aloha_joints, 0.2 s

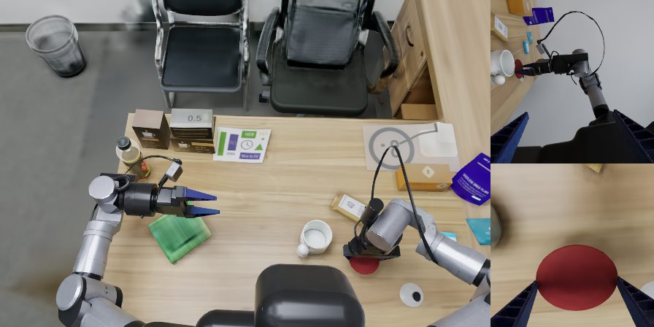R joints -52 -73 60 -111 -76 76 -39, 297 -283 68, -1 0 -100, 0 -100 0, 91. L joints -32 55 -15 -69 147 89 94, 370 157 305, 0 -100 0, 0 0 100, 103. Camera 14 54 1301, 43 2 -90, 3 -100 -1
[-0.558, 0.956, -0.267, -1.212, 2.563, 1.558, 1.640, 1.00, -0.916, -1.277, 1.053, -1.944, -1.334, 1.330, -0.672, 0.88]

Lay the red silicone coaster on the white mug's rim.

[-0.558, 0.956, -0.267, -1.212, 2.563, 1.558, 1.640, 1.00, -1.026, -1.266, 1.003, -1.989, -1.414, 1.443, -0.608, 0.48]
